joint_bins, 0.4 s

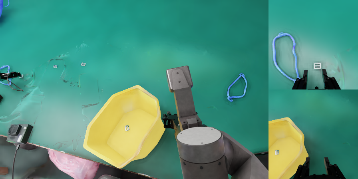R joints 59 67 -70 -133 113 38 -57, 402 -154 185, 57 23 -79, 36 -93 0, 34. L joints -16 51 5 -68 -65 50 20, 494 627 37, 53 28 -80, 46 -89 -1, 34. Camera 185 -166 706, 45 26 -86, 27 -95 -14

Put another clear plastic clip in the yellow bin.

121 169 132 128 108 119 170 124 123 132 136 133 132 127 114 124
